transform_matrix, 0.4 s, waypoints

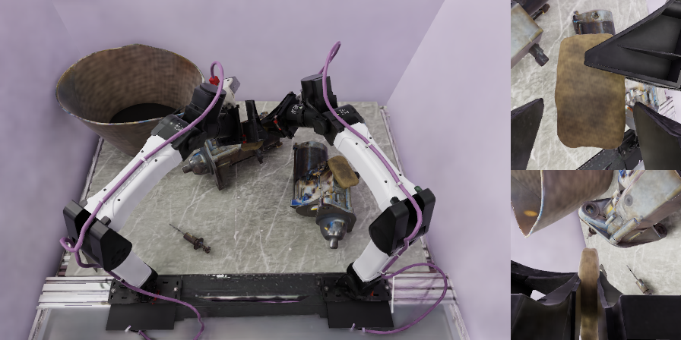R 378 -27 303, 51 64 -57, -21 -55 -81, 11. L 336 6 308, 56 -62 -55, -30 -77 56, 88. Camera -165 20 960, 52 -3 -86, -1 -100 3
right matrix: 0.832 -0.210 0.513 0.378 -0.536 -0.546 0.644 -0.027 0.145 -0.811 -0.567 0.303; gripper: 0.011
left matrix: 0.773 -0.298 0.561 0.336 0.150 -0.772 -0.617 0.006 0.617 0.561 -0.552 0.308; gripper: 0.088

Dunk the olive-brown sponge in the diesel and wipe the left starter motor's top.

right matrix: 0.834 -0.211 0.510 0.377 -0.534 -0.542 0.649 -0.027 0.139 -0.813 -0.565 0.301; gripper: 0.004
left matrix: 0.776 -0.299 0.555 0.335 0.145 -0.772 -0.619 0.006 0.613 0.561 -0.556 0.307
